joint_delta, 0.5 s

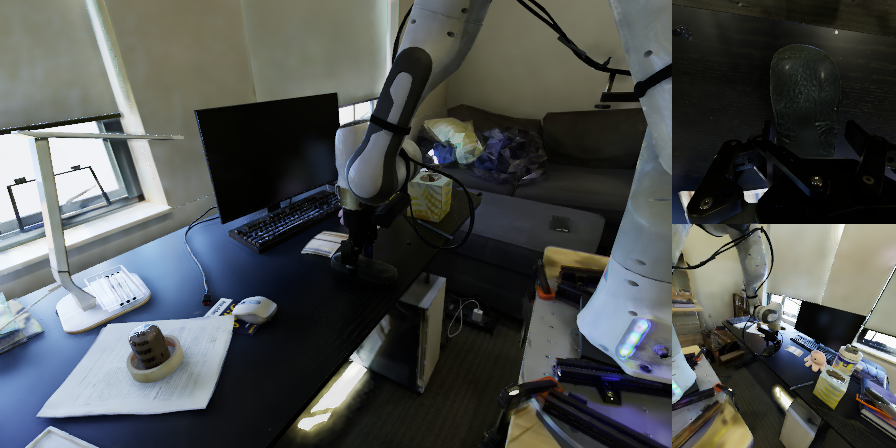R joints -3 27 0 -133 0 160 -3, 506 -21 37, -2 -1 -100, -6 100 -1, 83. Camera 154 598 499, 51 -74 -44, -84 -54 -5

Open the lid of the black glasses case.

R497500500497495510498499
